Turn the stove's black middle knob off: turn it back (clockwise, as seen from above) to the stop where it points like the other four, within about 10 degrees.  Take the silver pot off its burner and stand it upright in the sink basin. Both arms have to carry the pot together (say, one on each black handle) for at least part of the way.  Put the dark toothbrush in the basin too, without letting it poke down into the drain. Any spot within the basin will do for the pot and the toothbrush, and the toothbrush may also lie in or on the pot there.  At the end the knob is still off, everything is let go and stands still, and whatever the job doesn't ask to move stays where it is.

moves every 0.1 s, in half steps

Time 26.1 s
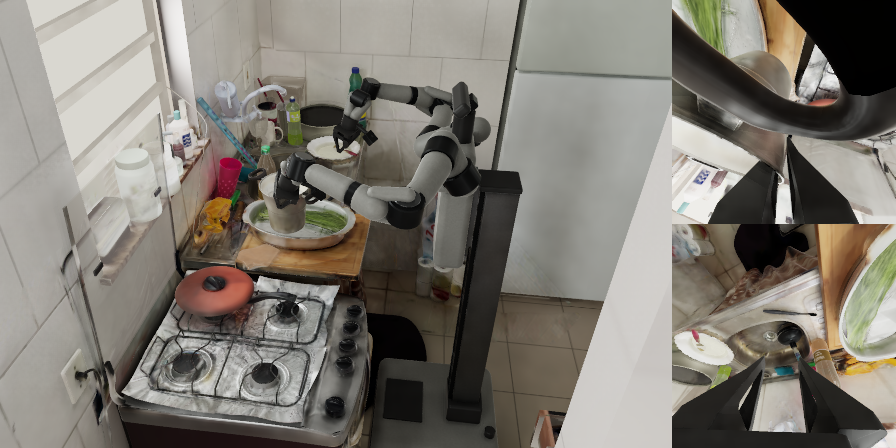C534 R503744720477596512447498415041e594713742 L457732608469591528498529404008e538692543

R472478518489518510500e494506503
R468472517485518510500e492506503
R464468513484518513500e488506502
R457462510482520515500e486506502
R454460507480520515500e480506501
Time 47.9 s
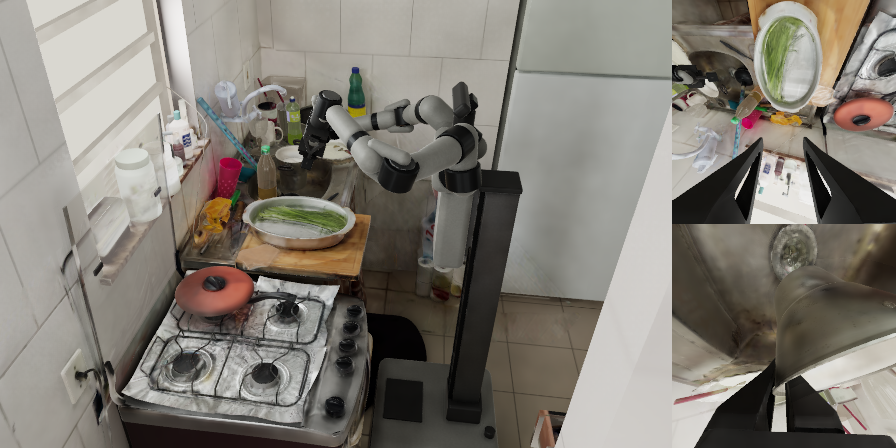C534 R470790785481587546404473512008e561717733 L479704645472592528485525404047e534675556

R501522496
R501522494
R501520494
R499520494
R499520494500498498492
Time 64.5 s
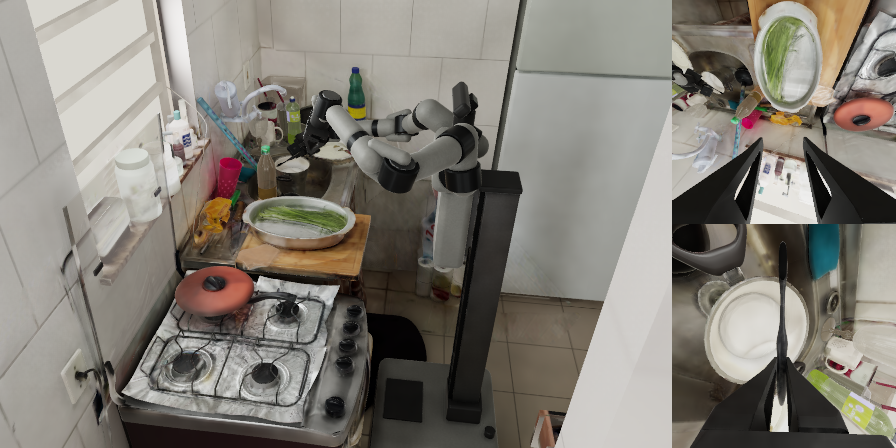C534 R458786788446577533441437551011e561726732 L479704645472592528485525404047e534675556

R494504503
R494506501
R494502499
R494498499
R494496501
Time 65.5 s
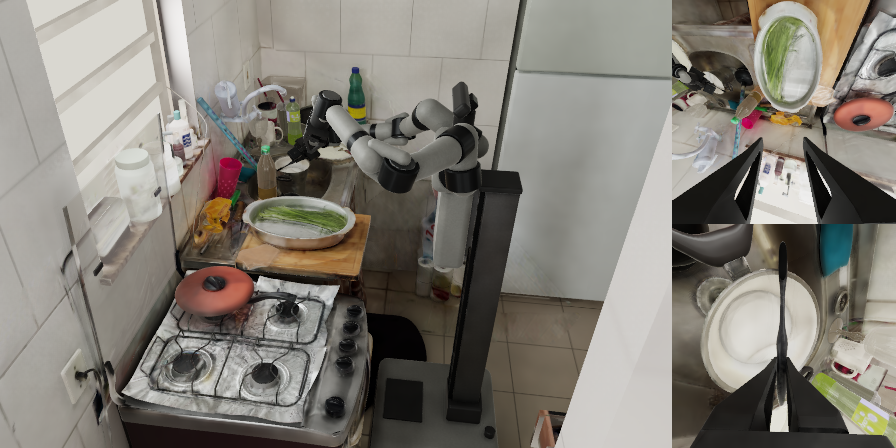C534 R458791788447578533441438551011e559728730 L479704645472592528485525404047e534675556

R496502501
R494502499
R496500499
R495502497
R497506496
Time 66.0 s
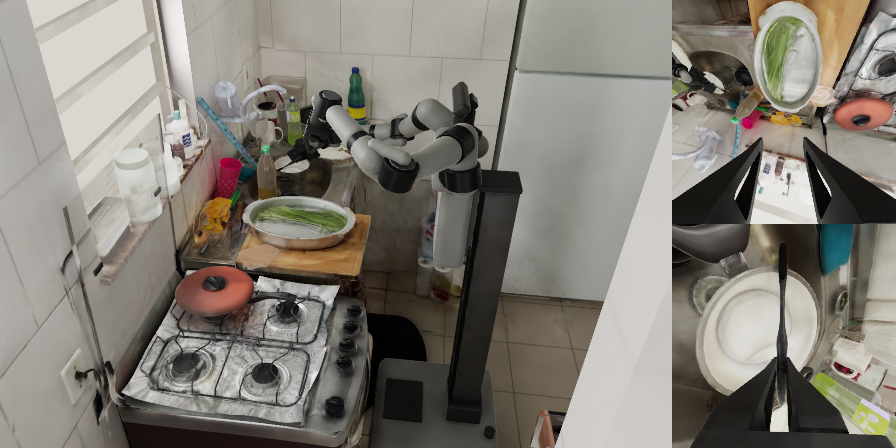C534 R457792789446577534441437551011e558729729 L479704645472592528485525404047e534675556

R497510494
R497510494
R500500500
R500500500
hold
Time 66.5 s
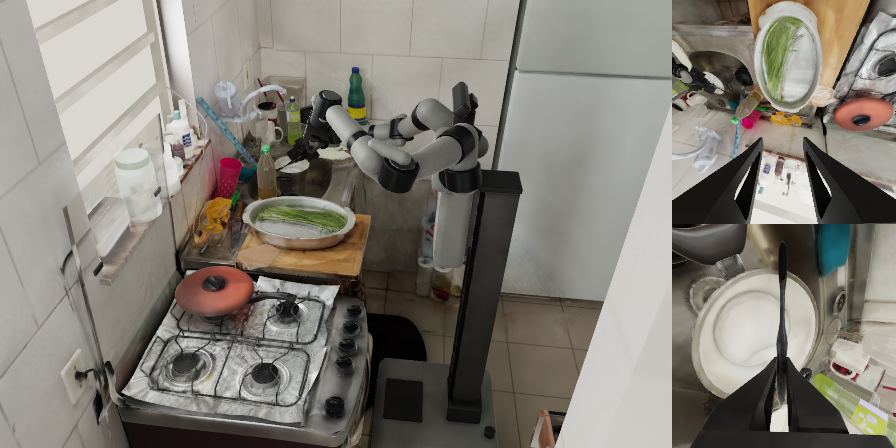C534 R457792789445577534441436550011e557729728 L479704645472592528485525404047e534675556

hold
R500500498500500500520
R500500498500500500520
R500500500500500500516
hold
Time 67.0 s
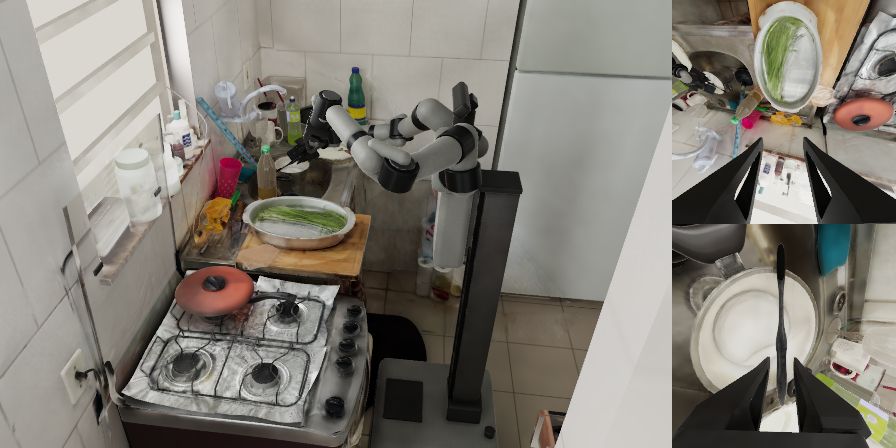C534 R457792789445577534442436550028e557728729 L479704645472592529485525404047e534675556

hold
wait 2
R506488497
R509478495
R523456493
R537442492
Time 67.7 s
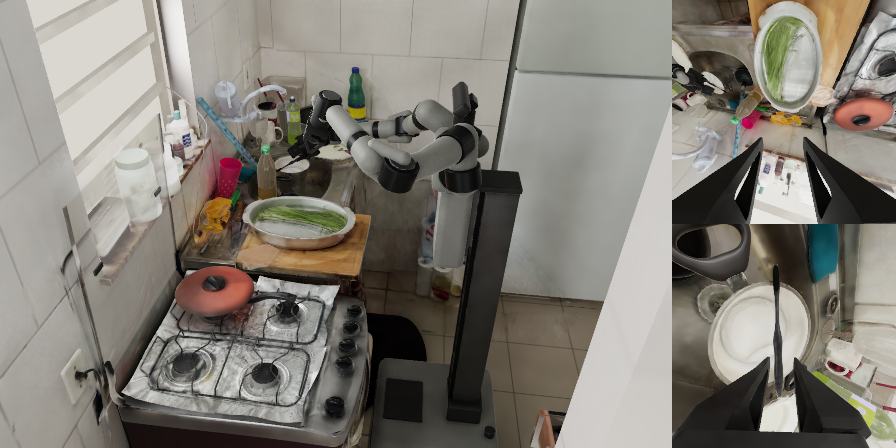C534 R458786786444576533442435550029e563725733 L479704645472592529485525404047e534675556

R551428490
R559424491
R561422489
R559422487
R545442491
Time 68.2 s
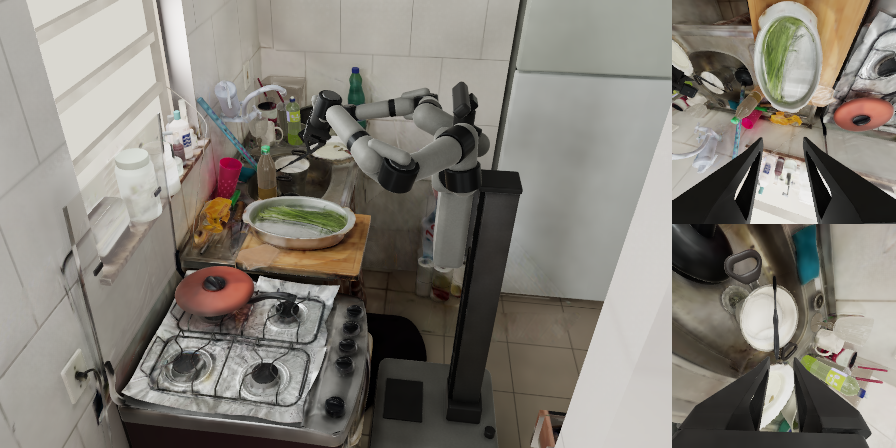C534 R469766780444576533442436550029e579709741 L479704645472592529485525404047e534675556

R534460499
R521486503
R508498499
hold
hold
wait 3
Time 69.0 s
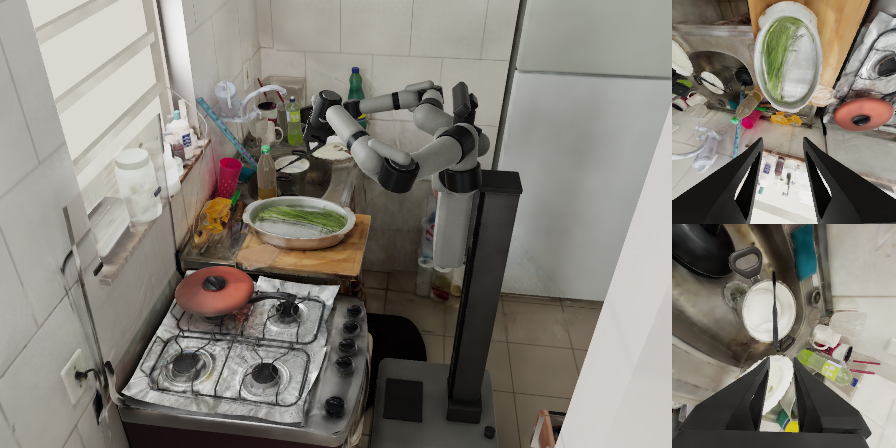C534 R472763781445576534442436550029e582704742 L479704645472592529485525404047e534675556

hold
hold
hold
hold
hold
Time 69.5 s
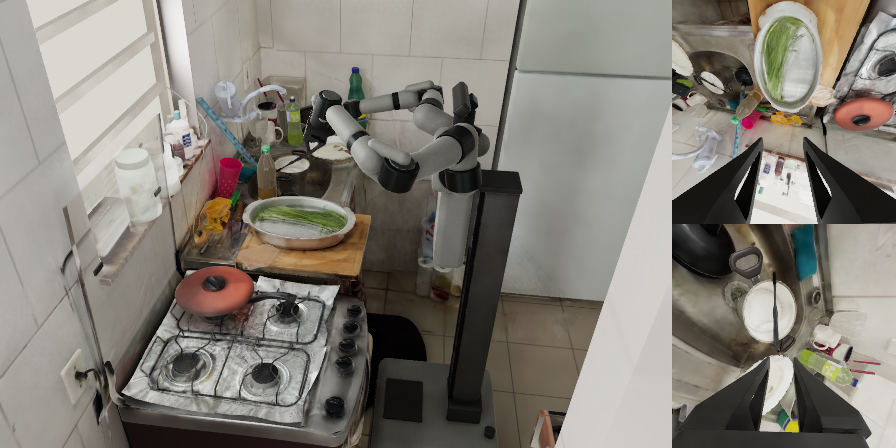C534 R472763780445576534442436550029e582704742 L479704645472592529485525404047e534675556

hold
hold
hold
hold
hold
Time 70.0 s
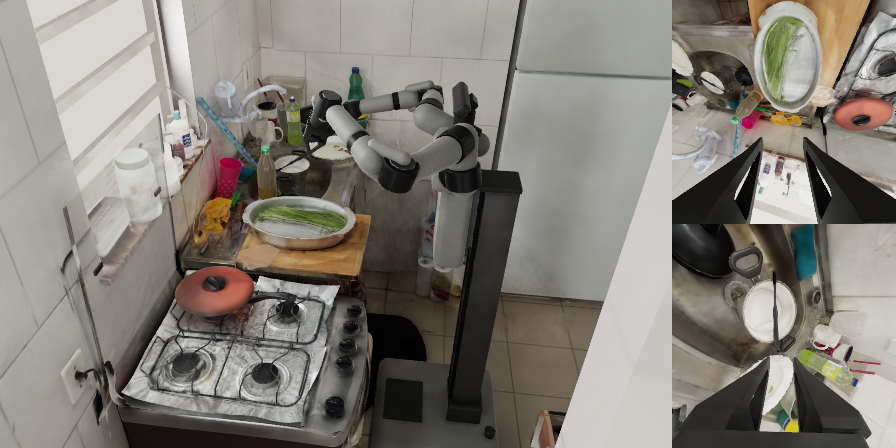C534 R472763780445576534442436550029e582704742 L479704645472592529485525404047e534675556

done
